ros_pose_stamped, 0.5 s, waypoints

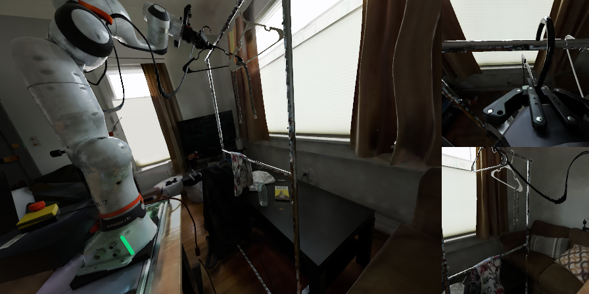R 535 361 1132, 90 6 -43, 7 -100 0, 6. Camera 265 -470 711, 25 94 -23, 94 -29 -18
pose: {position: {x: 0.5353, y: 0.3610, z: 1.1324}, orientation: {x: -0.846, y: -0.027, z: -0.533, w: 0.019}}
gripper: {position: 0.0063}

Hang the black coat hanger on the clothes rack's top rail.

pose: {position: {x: 0.5959, y: 0.3673, z: 1.1184}, orientation: {x: -0.843, y: -0.027, z: -0.537, w: 0.019}}
gripper: {position: 0.0003}
